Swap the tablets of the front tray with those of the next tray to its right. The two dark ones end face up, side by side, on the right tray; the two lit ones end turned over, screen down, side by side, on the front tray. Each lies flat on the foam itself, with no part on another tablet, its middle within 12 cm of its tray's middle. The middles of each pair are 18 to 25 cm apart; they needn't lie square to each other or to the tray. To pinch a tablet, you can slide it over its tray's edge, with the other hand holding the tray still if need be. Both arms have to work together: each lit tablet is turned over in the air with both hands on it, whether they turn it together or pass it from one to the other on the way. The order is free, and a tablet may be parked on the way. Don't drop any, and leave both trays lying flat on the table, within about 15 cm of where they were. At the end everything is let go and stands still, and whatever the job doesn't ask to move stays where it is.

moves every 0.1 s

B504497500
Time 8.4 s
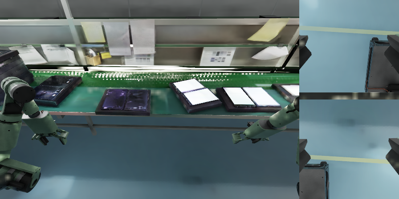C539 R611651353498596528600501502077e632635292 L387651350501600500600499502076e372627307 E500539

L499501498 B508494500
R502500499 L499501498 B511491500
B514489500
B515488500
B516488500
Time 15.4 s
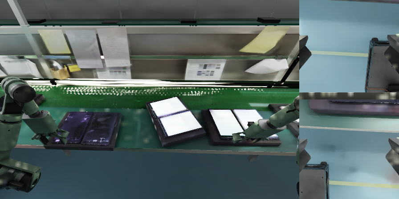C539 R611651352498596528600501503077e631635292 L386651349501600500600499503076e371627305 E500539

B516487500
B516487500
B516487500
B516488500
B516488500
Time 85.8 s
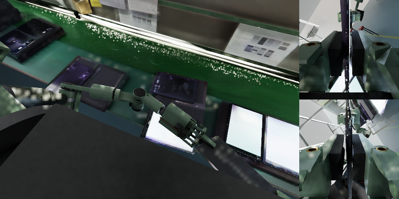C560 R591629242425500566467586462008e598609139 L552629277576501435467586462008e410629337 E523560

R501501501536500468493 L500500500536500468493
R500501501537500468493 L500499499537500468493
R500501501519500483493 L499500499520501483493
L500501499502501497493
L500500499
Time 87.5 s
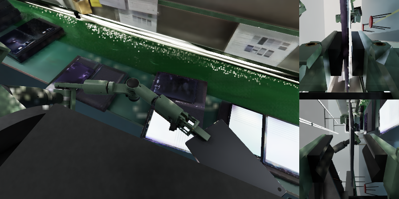C560 R595618239425500566500600500033e596610140 L545619282575500434500600500008e404628339 E523560

R502498499 L498497503
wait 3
L499500500e497500499
L495500501498498499493e491503494
L490500504496497498493e483506486
L485502506494496498493e476508478
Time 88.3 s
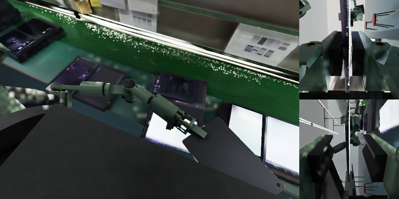C560 R596618238425500566500600500033e597609140 L541618284577496437502600497008e398629335 E523560

L481503508492494497493e469509472
L476504512491491496493e463508465
L472505515490489496493e458506459
L468508518490488496493e456503455
L464511522491485496493e454498451
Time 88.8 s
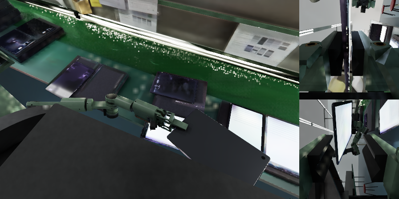C560 R596618238425500566500600500033e597609140 L527621292587480455514598483008e377631314 E523560

L460514525491483498493e452492447
L456517527491482499493e452486446
L452521527494480500493e453480446
L448523527495479503493e455474447
L444525525496479505493e458469449
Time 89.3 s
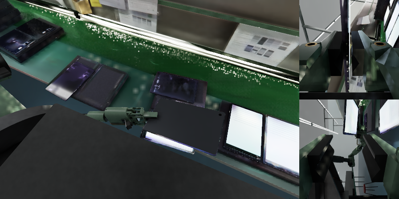C560 R596618238425500566500600500033e597609140 L502631308597477492521596481008e353622287 E523560

L443525523497480506493e463465453
L443525520498481507493e468464458
L444523517499482508493e472463463
L447521513499484508493e477464468
L453518509500487508493e482468474
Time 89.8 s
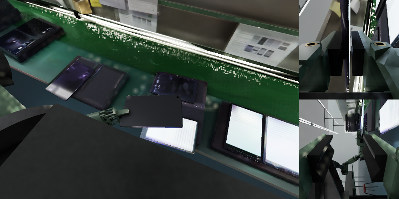C560 R596618238425500566500600500033e597609140 L472643318596490526513598486008e338604266 E523560

L461513506500490507493e486473480
L471509504500493505493e490479486
L484505501501496503493e495488492
L494501500e498495497
hold
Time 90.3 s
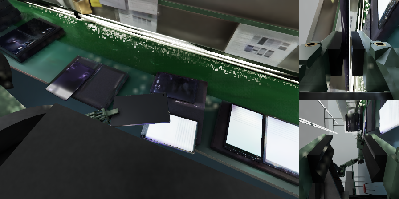C560 R596618238425500566500600500033e597609140 L462647320594497535508599488008e334596260 E523560

hold
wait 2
L499498502500499499493e500500499
L496496510501494498493e504502493
L489495521502486496493e510505485
L481495529503480494493e516508478
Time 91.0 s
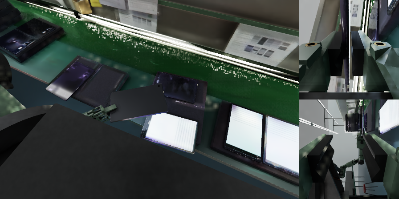C560 R596618238425500566500600500033e597609140 L458645326587491548514599493008e337597256 E523560

L472499534503474495493e520510474
L461505536502470497493e523509471
L451513532500467500493e526508469
L445521524499466503493e528507469
L442527514497467505493e528507472
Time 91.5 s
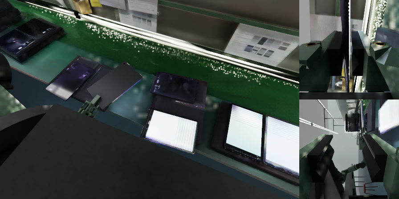C560 R596618238425500566500600500033e597609140 L436650342551489586514599504008e349602242 E523560

L444530504496470508493e526505475
L452529496495475508493e523503480
L464523492495481506493e518502485
L480514494496489504493e510500491
L494505497498497501493e503500497
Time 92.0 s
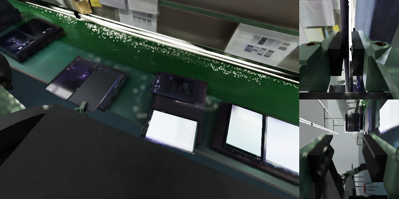C560 R596618238425500566500600500033e597609140 L413663340512501599500600499008e360603233 E523560

hold
hold
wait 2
L500506500
L501512500501500501493
L501510501
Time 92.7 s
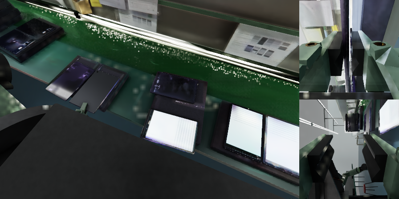C560 R596618238425500566500600500033e597609140 L414666340512500599499600500008e361605234 E523560

L501509501e497508512
L500512500e497509514
L500509501
L501503501500501500522
L500502500500501500522
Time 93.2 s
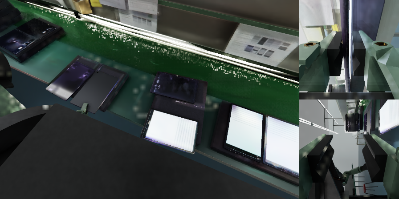C560 R596618238425500566500600500033e597609140 L413669341512499599500600501016e360608238 E523560

L500501500500500501519
L500501500500500500505
hold
hold
hold
L499500494
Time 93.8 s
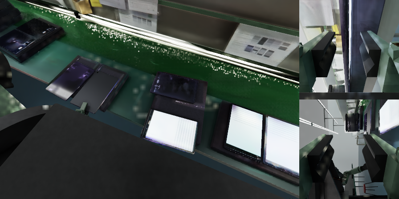C560 R596618238425500566500600500033e597609140 L413669341512498599501600502027e360608238 E523560

L499500488
L498500486
L498500486
L499501490
L499500490e495499504
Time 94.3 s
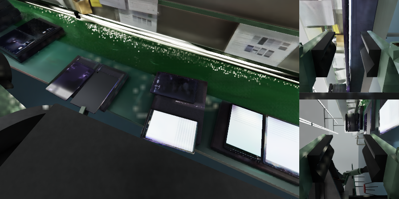C560 R596618238425500566500600500033e597609140 L413669335512498599500600501027e361607236 E523560

L498499488e494498504
L498499488
L498499488
L498499491
L499480493
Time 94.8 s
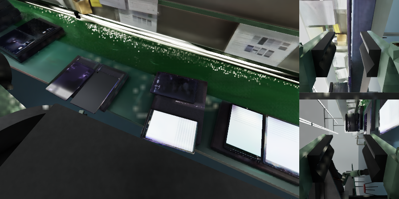C560 R596618238425500566500600500033e597609140 L412667329512499599500600501027e359605236 E523560

L499460493
L499475495e487482495
L499496498e494497503
hold
hold
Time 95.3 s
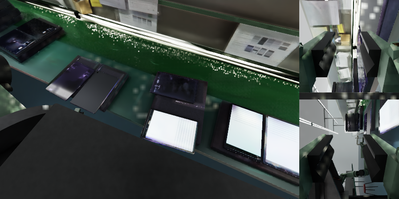C560 R596618238425500566500600500033e596610140 L412658327512499599501600501027e355599233 E523560

hold
R494510509501501502500e496505504
R478532528502502507500e488514513
R459548539503501509500e484520520
R460540531502500507500e487516517
R481516513500500503500e494507507
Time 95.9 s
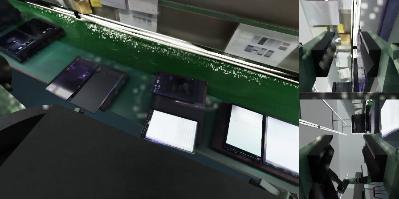C560 R582634251426490567489599503033e591616147 L412658327512498599501600501027e355599233 E523560

R497502503
hold
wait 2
R494511509e501506506
R477538533499499499500e499519522
R453564555498497497500e498532540
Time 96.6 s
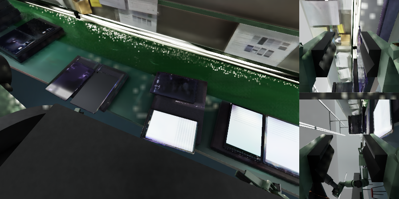C560 R578642258426492567490600501033e591619150 L412658327512498599501600501027e355599233 E523560

R433573562499493495500e497535550
R429565552499491493500e498530548
R448541532500493494500e498518532
R479514512500497497500e499507513
R496501502
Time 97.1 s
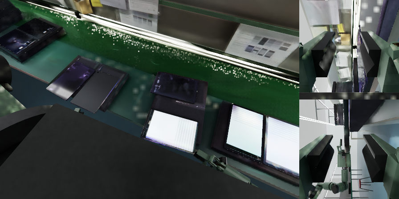C560 R549669279419500558499600500033e589631169 L412658327512498599501600501027e355599233 E523560

hold
hold
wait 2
L498503499e498500501
L492510499500504500500e492501509
L484518501500508499500e482502521
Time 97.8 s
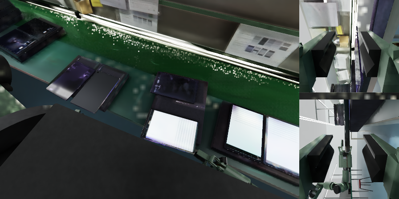C560 R550668279419500559500600500033e589631169 L410662327517499599502600501027e352599237 E523560

L474523504501511499500e477504531
L463525510501514499500e473503538
L454523518501515500500e472501545
L447517526502516501500e472500549
L443510533501516501500e474497550
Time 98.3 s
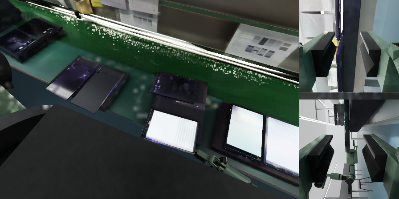C560 R550668279419500559500600500033e589631169 L386674335542497591505600501027e338600258 E523560

L443501538501514502500e477494549
L447494540501512503500e481492545
L456489538500510503500e485491537
L467489530500508502500e489492528
L481493517500505502500e494496517
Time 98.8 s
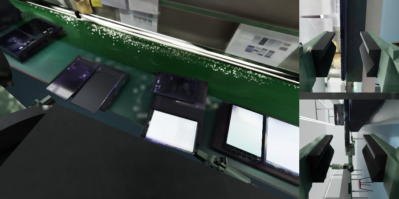C560 R550668279419500559500600500033e589631169 L362670353559499581501600501027e330596278 E523560

L494496507e497497506
hold
hold
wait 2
R497500503501500500496 L504500504
R493501506 L508500509
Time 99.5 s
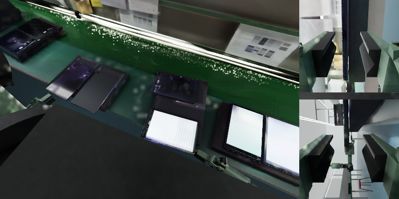C560 R549669280419500559500600500031e589631169 L362670355560500580500600500027e329595280 E523560

R491501507 L509500510500501500500
R491500506 L509500510
R494500504 L506500507
R493500505e504501500 L505500507
R490499507e504501501 L507500510
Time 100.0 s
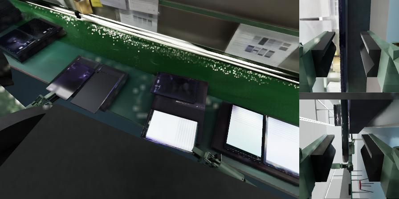C560 R544669283419500559499600500029e588632171 L366670359560500580500600500027e328595282 E523560

R488499508 L508500512
R490500507 L508500511
R495500504500500501471 L504500505500500500473
R498500501500500501471 L501500501500500500473
R500500500500500500483 L500500501500500500484
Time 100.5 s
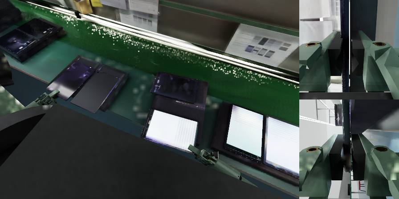C560 R542668285419499559500600502008e587633172 L369669363560499580501600501008e328594283 E523560

R500501500499500500493 L500500500500500499493
R500500500499500500493 L500500500500500499493
R500501500499500500493 L500500501500500500493
R499497500 L500497501
R499492500 L500493500
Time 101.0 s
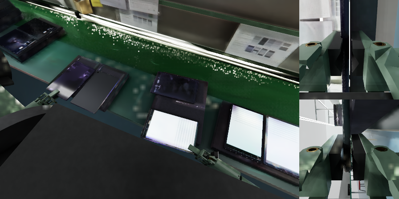C560 R542668285419500559500600500008e588632171 L369669363561499580500600501008e327593283 E523560

R501484500e508497491 L499484500
R500477500e509496488 L499476500
R507465496 L506465497
R514456494 L513456494
R509474496 L507473495
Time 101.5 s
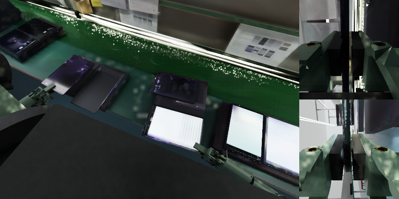C560 R545653284419501559500600499008e591629164 L372653362561500580500600500008e320578283 E523560

R502494498 L500494498
hold
hold
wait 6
R508499496500501501493e500499498
R528496485500502502493e501494491
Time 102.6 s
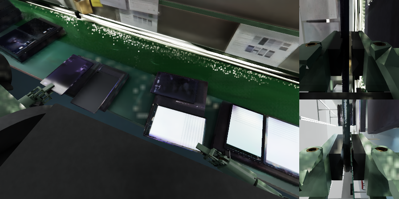C560 R548651282420499559499600499008e591628162 L371653361560500580500600500008e319576283 E523560

R552491470499504502493e502489483
R567486454499505502493e503483475
R572480442499505501493e505480472
R567475435499503500493e505478472
R556474436500502498493e505479475
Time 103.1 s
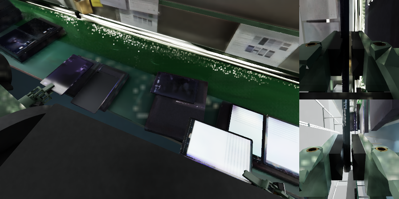C560 R582641254424498565497600499008e593619150 L372653361560500580500600500008e319576283 E523560

R541477447500502497493e503482480
R523485467e502488487
R508495487e502495495
R502500498
hold
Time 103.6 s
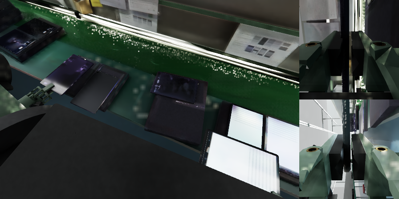C560 R592636242425500566499600499008e594614145 L372653361560500580500600500008e320577284 E523560

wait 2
L513500502499504498493e500502506
L547498507497513493493e502509520
L586494509496523488493e505516536
L611487504495532487493e510520550
L618481494496538489493e513517558
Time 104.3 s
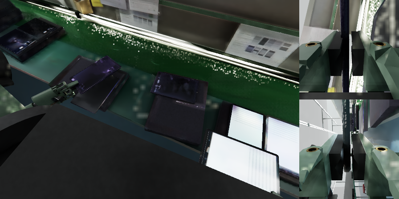C560 R592636242425500566499600499008e594614145 L411650363586493550515598488008e322582299 E523560

L610477483498539494493e516512561
L593478476499537499493e516504558
L569483476501531503493e515499550
L546489480503523504493e512497538
L525494489503513503493e508497522
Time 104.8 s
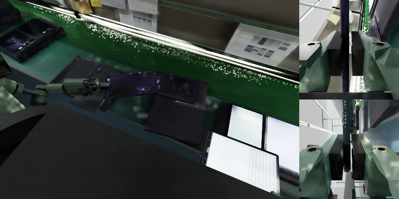C560 R592636242425500566499600499008e594614145 L449642351600494498506598480008e329584324 E523560

L509498497501505501493e503499508
hold
hold
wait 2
L507502496500502501493e502502502
L527507486501507503493e510510510
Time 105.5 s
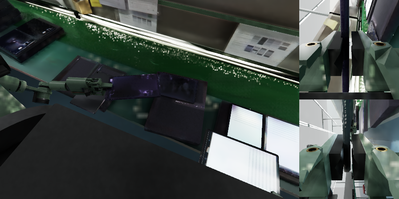C560 R592636242425500566499600499008e594614145 L454642349599496491502598480008e332585328 E523560

L548512475502513505493e520518520
L561515468505518507493e530522529
L566515469509519508493e537522535
L564513474512517507493e540518537
L557509482513513506493e539512535
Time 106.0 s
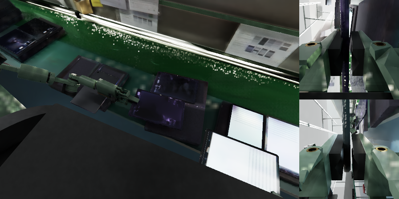C560 R592636242425500566499600499008e594614145 L486651334591514461483598496008e347595343 E523560

L544505490512509505493e531506528
L527502496509505503493e520502518
L510500500504502501493e508500507
hold
hold
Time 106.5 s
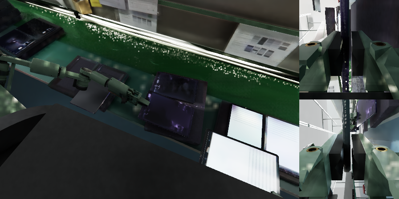C560 R592636242425500566499600499008e594614145 L495652332588522457479598507008e355596350 E523560

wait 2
L501506500
L501512500500499499493
L500508500
L500506500
L500509500
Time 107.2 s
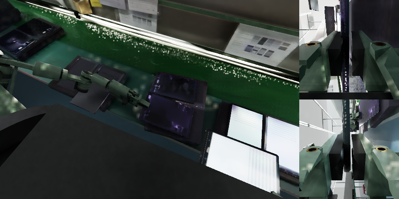C560 R592636242425500566499600499008e594614145 L496656332588521458480598507008e356599349 E523560

L500506499499500500517
L500501499500500500517
L500500500500500500515
L500501500500500500505
hold
